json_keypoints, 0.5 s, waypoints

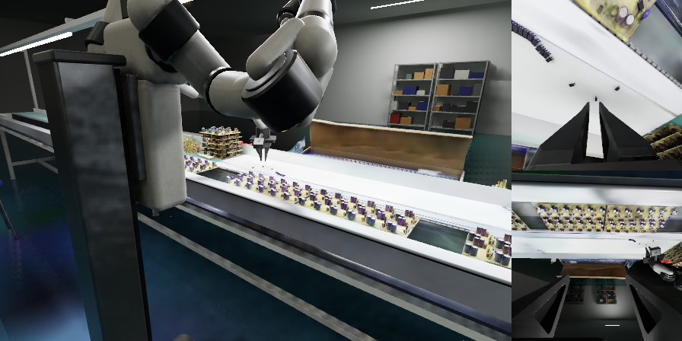R 274 -245 313, 54 1 -84, -2 100 0, 89. L 557 106 44, 9 3 -100, -48 88 -1, 15. Camera -376 -634 334, 74 62 -28, 64 -77 0
{"right": {"points": [209.1, -245.5, 413.2, 275.3, -299.4, 312.7, 273.5, -190.1, 312.4]}, "left": {"points": [546.9, 101.8, 163.7, 549.0, 121.0, 44.0, 565.7, 90.7, 44.5]}}

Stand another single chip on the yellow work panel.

{"left": {"points": [550.5, 106.4, 157.4, 553.3, 128.0, 38.0, 570.5, 96.8, 38.1]}}
